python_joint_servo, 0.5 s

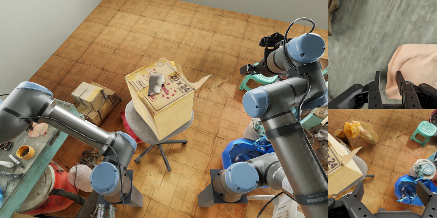R joints -72 -53 -113 -77 83 16, 368 -339 542, 47 1 -88, -1 -100 -1, 87. L joints -20 -145 -78 -47 90 65, 378 925 14, 0 0 -100, 7 -100 0, 30. Camera -162 19 1173, 50 2 -86, 0 -100 -2
right.servo_j([-1.265, -0.929, -1.974, -1.335, 1.440, 0.272])
right.gripper.move(0.087)
left.servo_j([-0.353, -2.528, -1.359, -0.822, 1.573, 1.133])
left.gripper.move(0.030)

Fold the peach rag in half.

left.servo_j([-0.353, -2.537, -1.358, -0.813, 1.574, 1.132])
